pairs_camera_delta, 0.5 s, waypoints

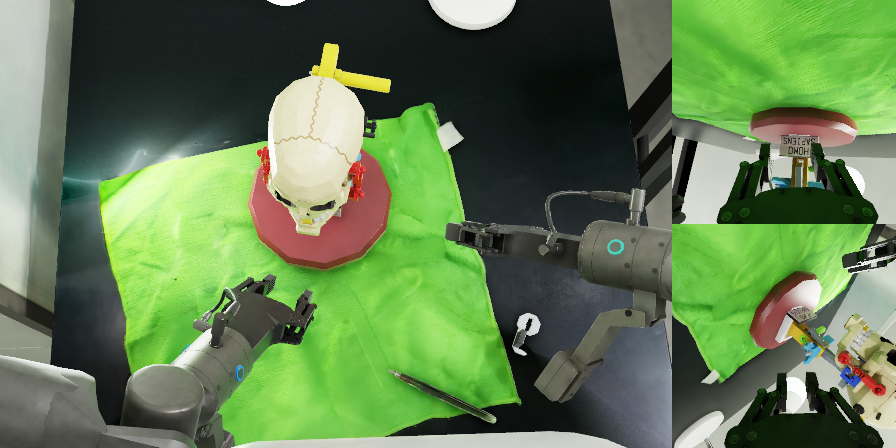R 129 8 788, -72 -14 68, -69 4 -72, 18. L -54 75 840, 34 -33 88, -91 -35 21, 37. Camera 891, 0 -31 -95

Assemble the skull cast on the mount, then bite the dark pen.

R: position x=+36 y=+43 z=+25 rotation rx=-27.2 ry=+18.8 rz=+1.1 grip=+1 | L: position x=+0 y=+0 z=+0 rotation rx=+0.0 ry=+0.0 rz=-0.1 grip=-1
